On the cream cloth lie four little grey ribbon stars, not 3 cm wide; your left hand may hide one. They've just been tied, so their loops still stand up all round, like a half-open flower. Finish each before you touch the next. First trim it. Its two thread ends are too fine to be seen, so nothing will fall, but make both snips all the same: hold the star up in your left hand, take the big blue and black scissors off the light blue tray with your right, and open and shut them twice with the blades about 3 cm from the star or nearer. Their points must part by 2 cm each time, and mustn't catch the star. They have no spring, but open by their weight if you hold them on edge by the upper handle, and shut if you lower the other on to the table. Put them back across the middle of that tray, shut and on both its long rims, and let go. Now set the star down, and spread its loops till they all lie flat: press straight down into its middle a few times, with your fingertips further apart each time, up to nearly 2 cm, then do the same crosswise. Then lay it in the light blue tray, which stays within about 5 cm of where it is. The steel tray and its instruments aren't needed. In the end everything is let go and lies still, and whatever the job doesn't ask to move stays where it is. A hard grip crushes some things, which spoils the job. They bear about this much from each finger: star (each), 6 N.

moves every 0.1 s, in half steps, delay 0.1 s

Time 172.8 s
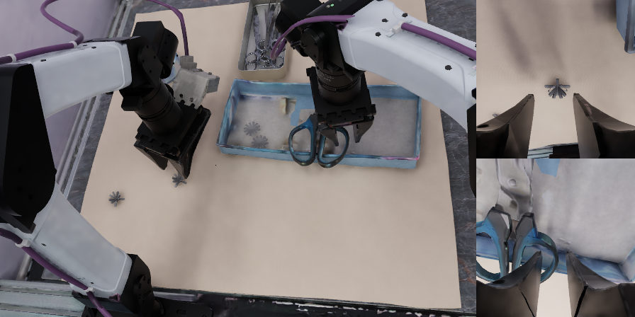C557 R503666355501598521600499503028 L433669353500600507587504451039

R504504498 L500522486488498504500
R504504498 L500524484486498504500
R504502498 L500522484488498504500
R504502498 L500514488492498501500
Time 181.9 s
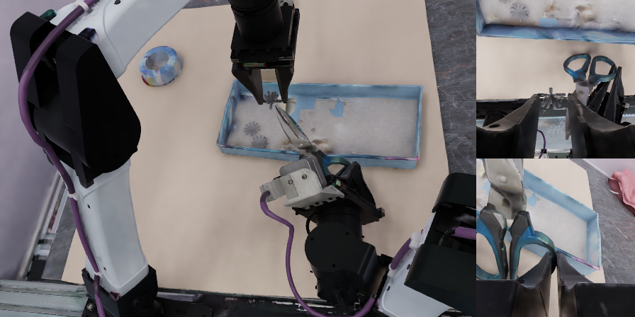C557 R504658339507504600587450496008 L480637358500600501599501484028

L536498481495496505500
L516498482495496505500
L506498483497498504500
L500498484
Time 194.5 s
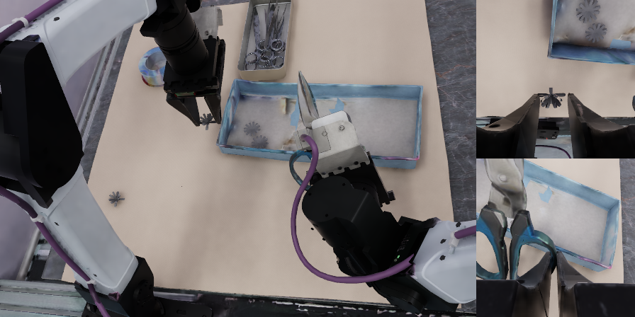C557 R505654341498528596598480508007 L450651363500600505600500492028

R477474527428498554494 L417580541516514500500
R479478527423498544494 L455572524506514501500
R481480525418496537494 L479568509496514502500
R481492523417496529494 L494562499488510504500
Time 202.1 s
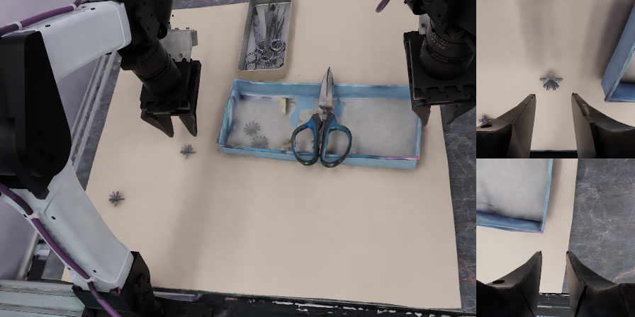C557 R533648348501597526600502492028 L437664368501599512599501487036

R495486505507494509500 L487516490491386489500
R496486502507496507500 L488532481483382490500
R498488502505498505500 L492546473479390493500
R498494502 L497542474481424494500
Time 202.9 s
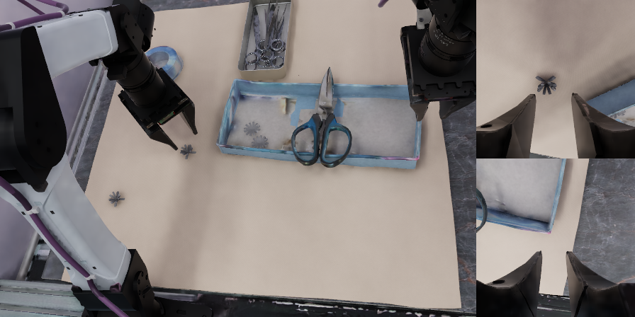C557 R532646349495595530600507496028 L434668366499600505582498558036

R502504500 L499506490
R502504500 L497506492
R502504500 L497504494
R502504500 L497504494
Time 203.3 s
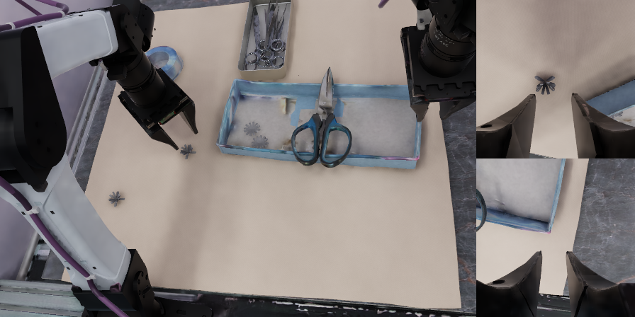C557 R532646348495595530600506496028 L435668367499600504580498560036

L499504494
R500504500 L499504494
L499502496
hold
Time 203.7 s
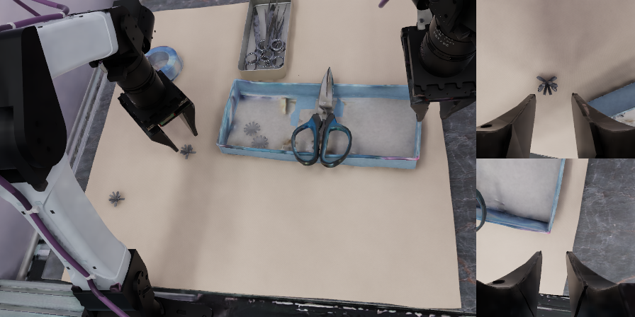C557 R532646349495595530600506496028 L434668366499600503580499560036

hold
hold
hold
hold
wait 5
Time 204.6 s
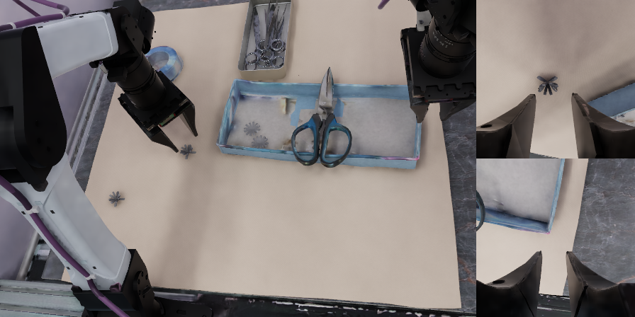C557 R532647348495595529600506496028 L434668366499600503580499560036

hold
hold
L500498500502502500470
L500498498502502500470
L499506494498502500479
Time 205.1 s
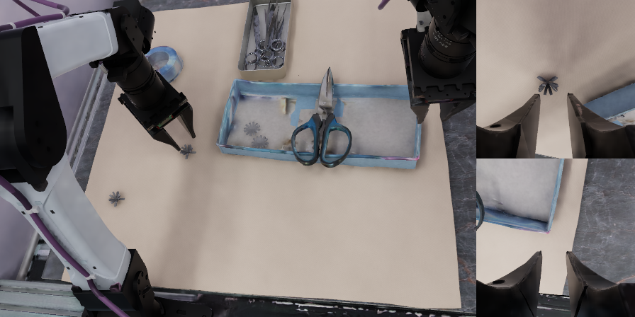C557 R532647348495596529600506496028 L434668366499600503580499560015

L499514492496500501500
L499518492494500501500
L499524490492500501500
L499522492492500501500
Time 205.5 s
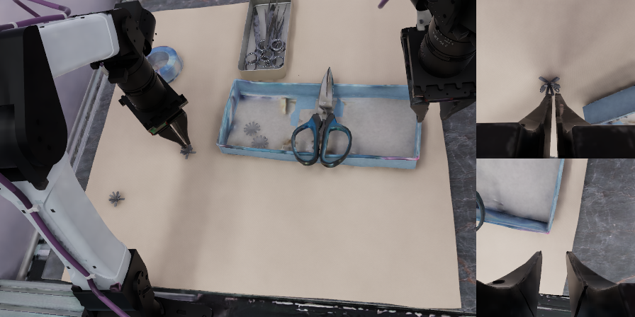C557 R532647349496595529600506496028 L434670365499600501580500560002

L501520492494500501500
L501516494496500501500
L501514494496500501500
L501514496
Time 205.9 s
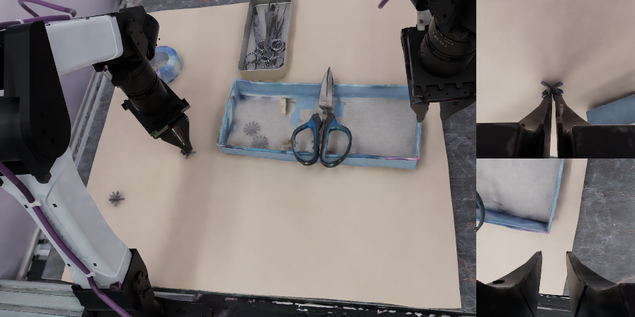C557 R532647349496595529600506496028 L434672364499600498580502560002

L499512496
L499510496
L499510496
L500510498
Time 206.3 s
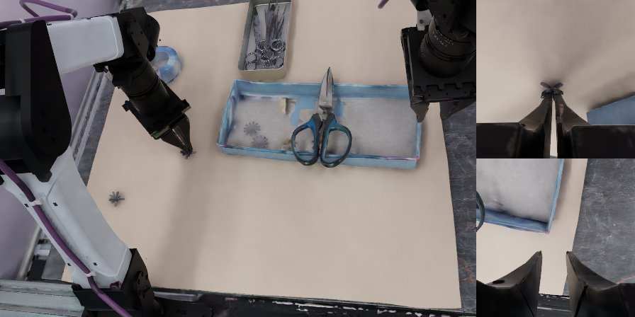C557 R532647349496595529600506496028 L434672364499600498580502560002

L500508498
L499508496
L499506496
L499506496
L499476506510500501500
L500446518522500499500
L501426522528500498500
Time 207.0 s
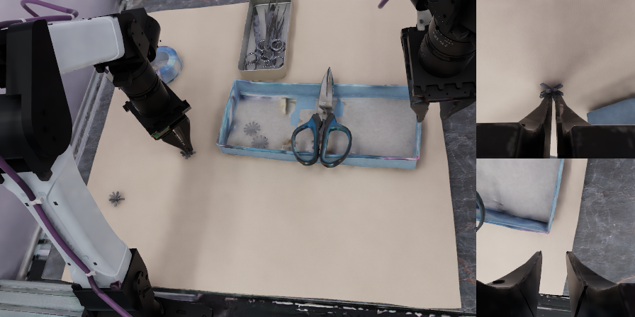C557 R532647349496595529600506496028 L434673364499600498580502560002

L500408532536500499500
L500422530530500498500
L501450520520500499500
L499494506502500500507
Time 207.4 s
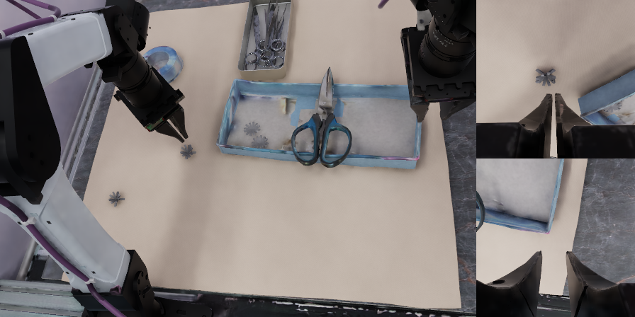C557 R532647349496595529600506496028 L434665366500600508580495560002

L499524496490500501507
L499538490484500502506
L498544486480500503500
L499530492486500502500
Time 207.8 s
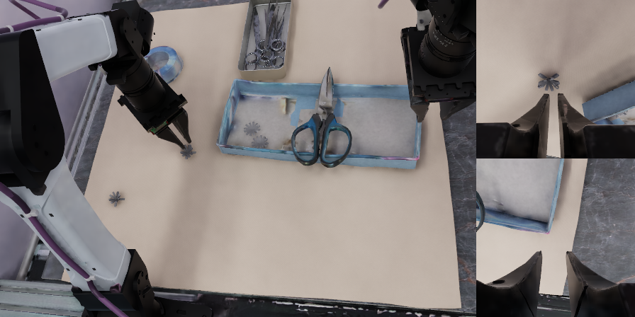C557 R532647349496595529600506496028 L434670364500600502580499560007

L499518496492500501500
L499504504
L499504504
L499504504
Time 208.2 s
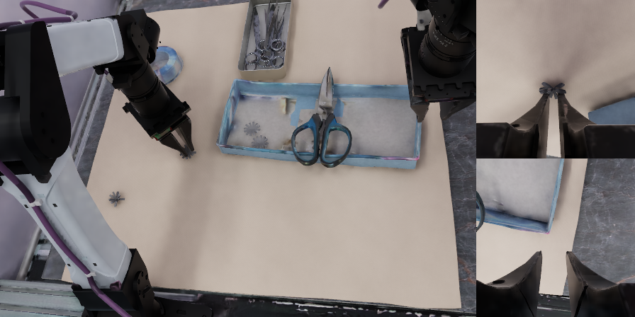C557 R532647349496595529600506496028 L434673363500600498580502560008

L499502504
L499502504
L501502504
L499502504
L499502504
L500470516512500500500
L502438528524500499500
L500424532530500498500
L500412534534500500500
L501454520518500500511
L499506504498500500511
L500522498490500501508
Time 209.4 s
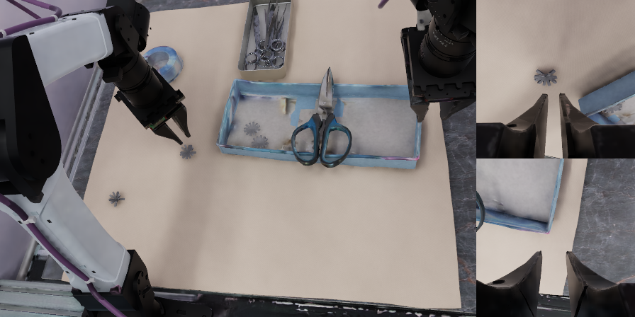C557 R532647349496595529600506496028 L434666366500600508580495560011

L500516498492500501500
L499496504
L500482512508500501500
L500480512508500501500
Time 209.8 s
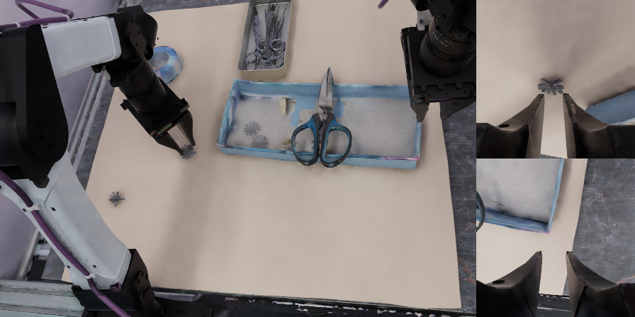C557 R532647349496595529600506496028 L434671364500600500580500560018

L500480512508500501500
L500480512508500501500
L500480512508500501500
L500482512506500499500
L499486510
L501492508
L501496506
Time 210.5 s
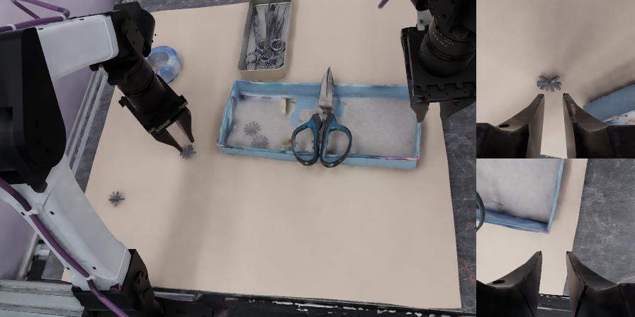C557 R532647349496595529600506496028 L434669365500600503580499560018

L501496504
hold
hold
hold
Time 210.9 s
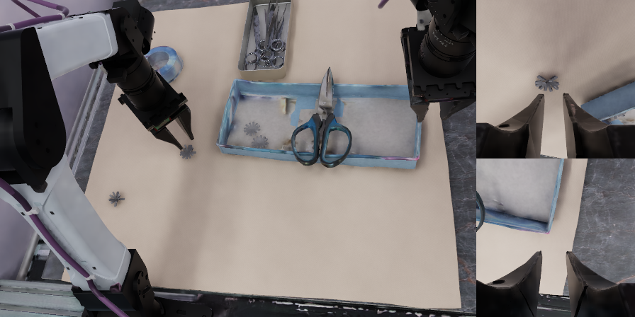C557 R532647349496595529600506496028 L434668365500600504580498560018

hold
L500510498498500500500
L499516494494500501500
L499522492492500501500
L499528490490500501500
L498532488488500502500
L498534488488500502500
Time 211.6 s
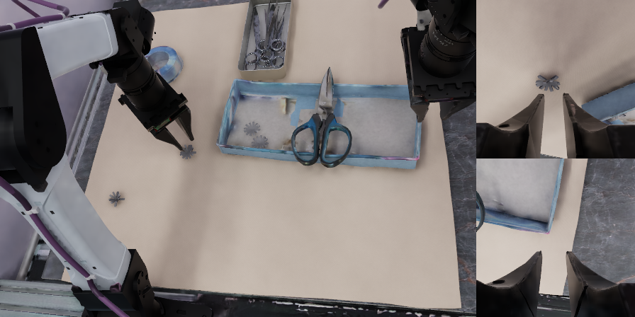C557 R532647349496595529600506496028 L434669365500600502580499560018

L498530488490500501500
L499528490490500501500
L499524490492500501500
L499524492492500501500
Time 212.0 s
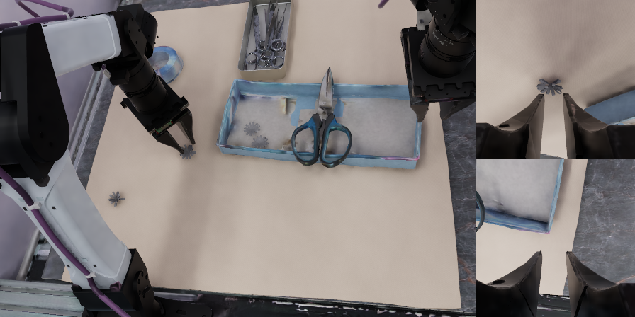C557 R532647349496595529600506496028 L434671364499600500580500560018

L499520492492500501500
L499520494494500501500
L499520492494500501500
L499518494494500501500
L499518494
L499516492
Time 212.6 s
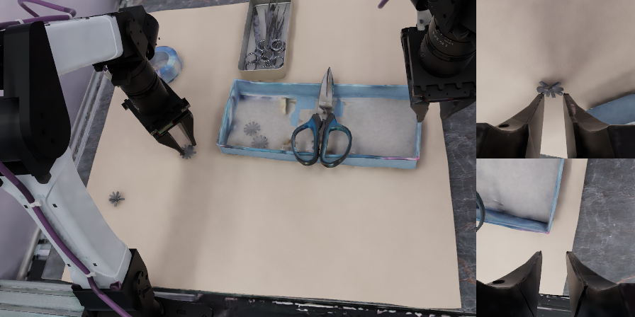C557 R532647349496595529600506496028 L434672364500600499580501560018

L499508494
L499508494
L499506494
L499506494
L499478504508500501500
L500450516520500499500
L499430520528500498500
L501410526536500499500
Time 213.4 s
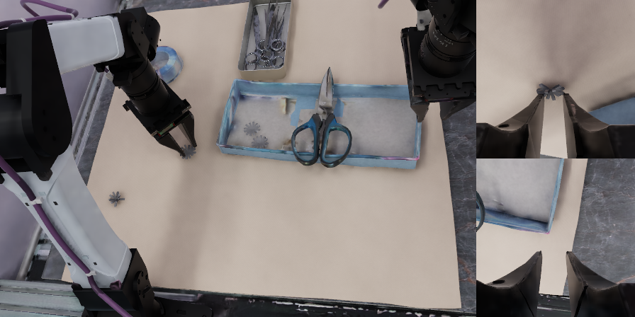C557 R532647349496595529600506496028 L434672364499600499580501560018

L503422522532526500500
L506446511521550503500
L508480499507590509500
L512496496502620514500
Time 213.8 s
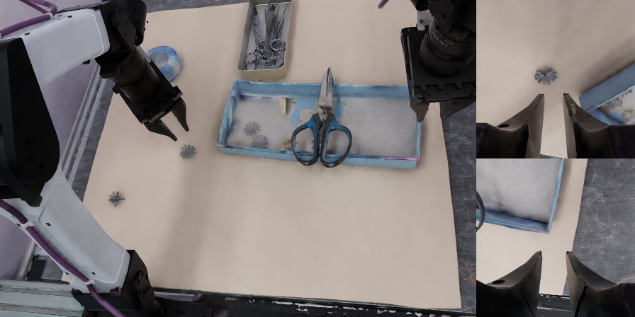C557 R532647349496595529600506496028 L434663367500599511586495550018

L516502498500642516500
L514506500498652516500
L511504505500656514500
L509502507500658512500
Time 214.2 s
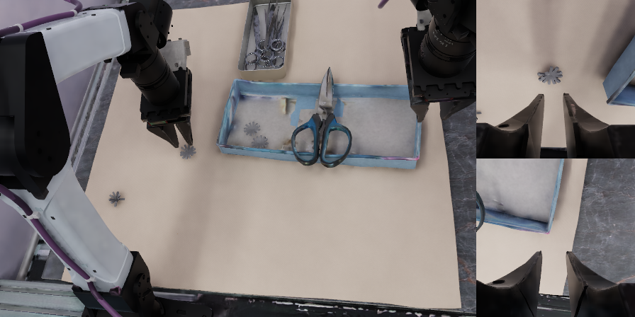C557 R532647349496595529600506496028 L436667364499600507599501490018

L507502509499640508500
L507506505497624506500
L504504503498584502500
L502500502500552500500
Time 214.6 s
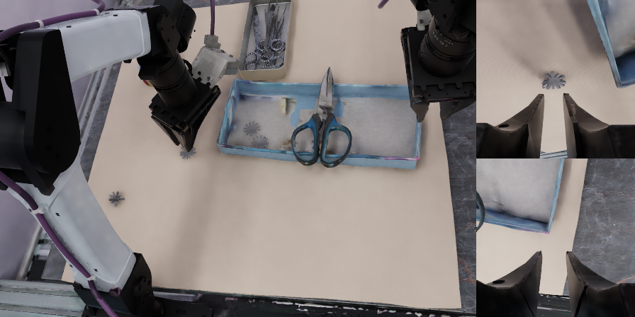C557 R532647349496595529600506496028 L437669365499600505573504432018

L504496498500528498500
L506496497500516498500
L506496497502508498500
L508496497502506498500
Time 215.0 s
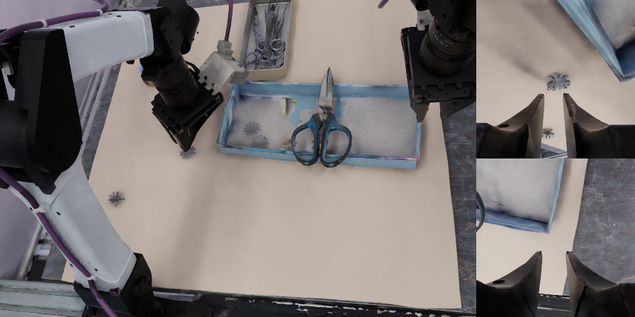C557 R532647349496595529600506496028 L437669365499600504562504422018

L507496495
L508494499
L506492501
L502490504
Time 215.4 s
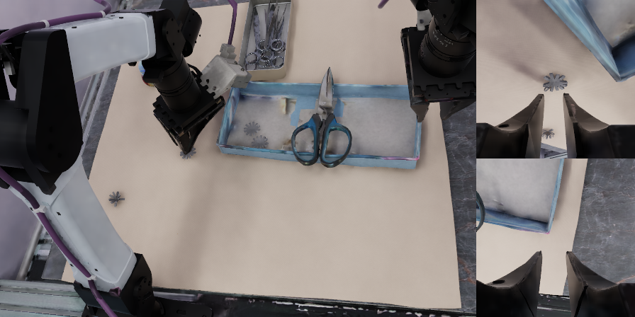C557 R532647349496595529600506496028 L437670364499600503560503420018

L502492504
L502492504
L502494504
L502496502
hold
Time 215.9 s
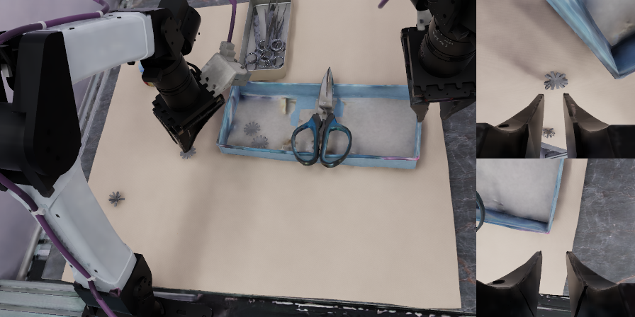C557 R532647349496595529600506496028 L437669364499600505560504420018

hold
hold
L500508498496498501487
L499514496494498501487
L499520494492498501491
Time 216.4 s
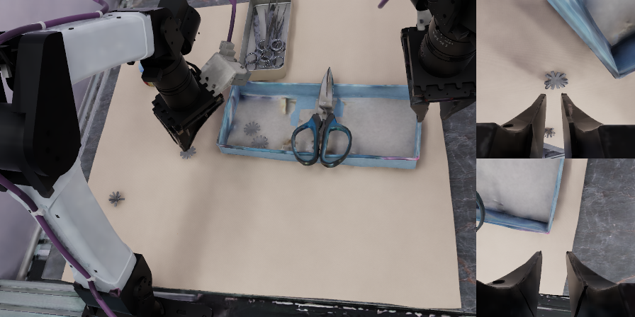C557 R532647349496595529600506496028 L437669365499600505560504420008

L499526490490500501500
L499530490488500502500
L498534488486498502500
L498534488486498502500
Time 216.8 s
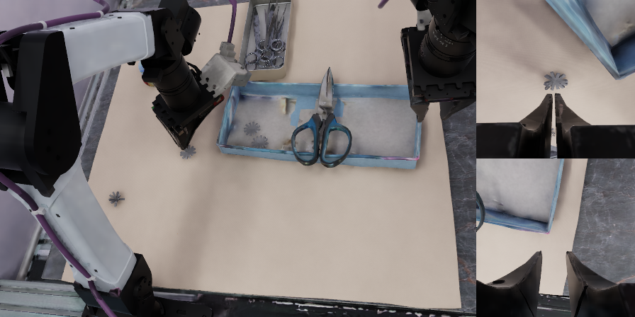C557 R532647349496595529600506496028 L437669364499600504560504420001

L498530488488498502500
L499524490490498501500
L499520492492500501500
L499520492492500501500
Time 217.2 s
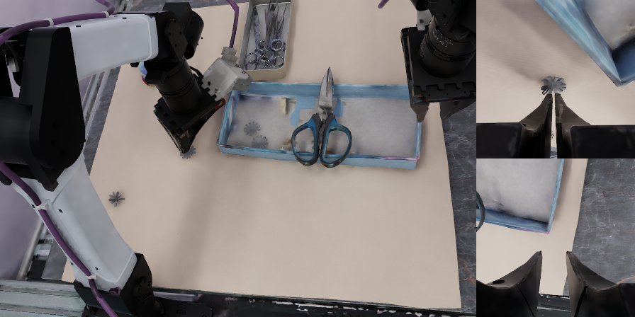C557 R532647349496595529600506496028 L437671364498600502560502420001

L499520492492498501500
L499520492492498501500
L499520492492498501500
L499518492492500501500
L499510496
L499506496
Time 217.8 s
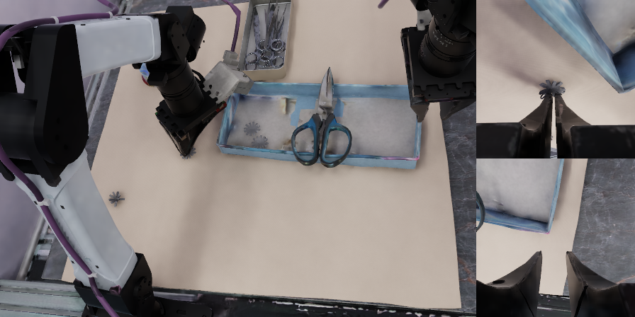C557 R532647349496595529600506496028 L437673363498600499560501420001

L499506496
L503476508508500497500
L504448518519500493500
L507428523527498492500
L508408527535498489500
L505426522527500492500
L504456512516500496500
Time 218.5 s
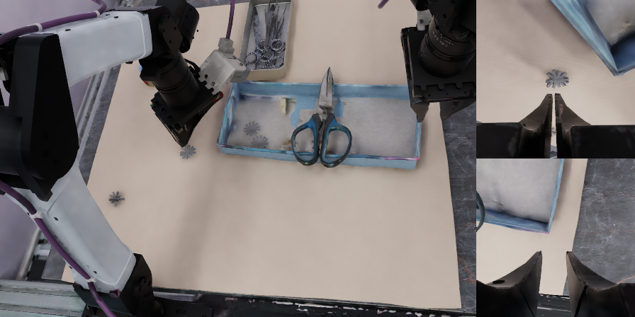C557 R532647349496595529600506496028 L438666366500600509560507421001

L500504498498500500507
L496536488486500504507
L496550484480500505506
L496552482478500505500
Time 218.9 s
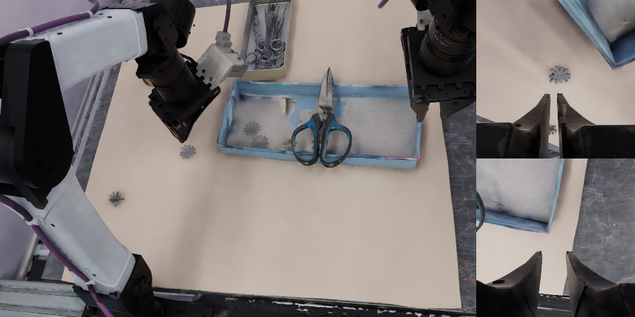C557 R532647349496595529600506496028 L438666365500600508560506421006

L496536486484500504500
L497522490490500501500
L499508496
L500504498
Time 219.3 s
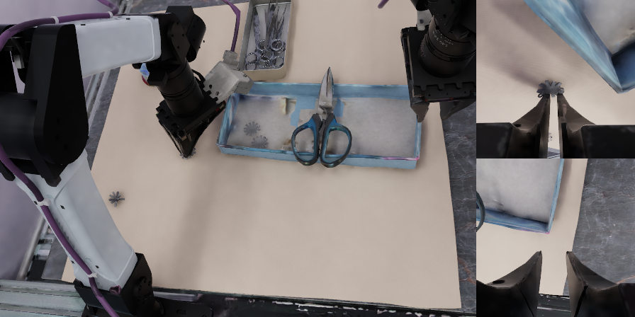C557 R532647349496595529600506496028 L437673363498600499560501420006

L500504498
L500504498
L500504498
L500504498
L500504498
L500504498
L501472510510500497500
L505438522523500493500
L505426526529500492500
L506414528533500492500
L502460512516500496512
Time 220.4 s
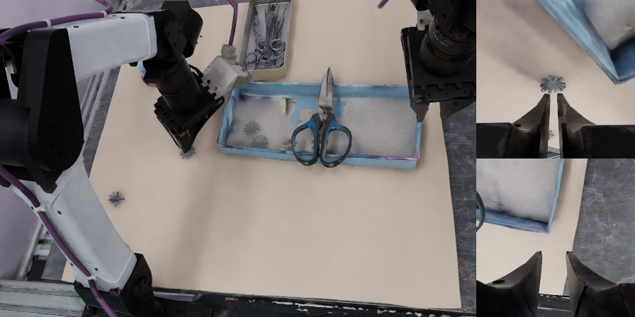C557 R532647349496595529600506496028 L438669365500600505560504420006

L498514496494500501512
L497530490488500504509
L497524492490500503500
hold
